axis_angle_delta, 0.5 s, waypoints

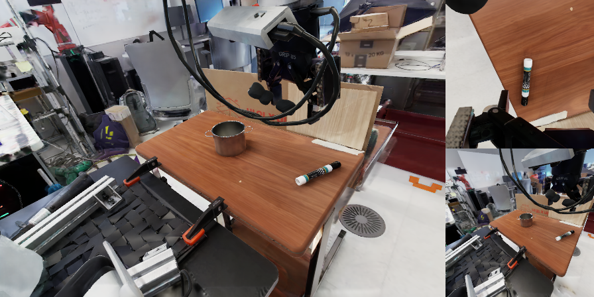R 502 -196 182, 12 2 -99, 29 96 6, 87. Camera 181 -380 352, 53 65 -54, 72 -69 -13

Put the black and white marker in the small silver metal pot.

position: 5.2 -1.8 -9.9; rotation: -0.49 0.43 -0.76 5.3
